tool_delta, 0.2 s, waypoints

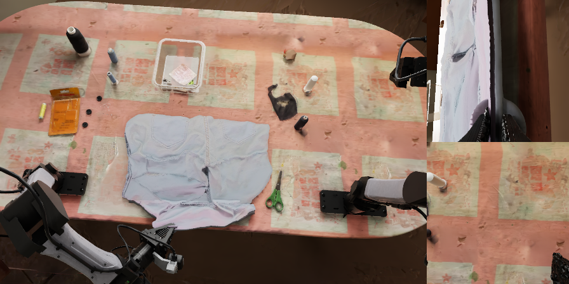R 506 641 408, 1 90 44, 100 2 -5, 94. L -107 904 63, 59 42 69, -3 86 -50, 9. Camera 945, 2 94 34, 100 -2 0

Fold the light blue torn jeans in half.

R500500500 L505477493492500494491
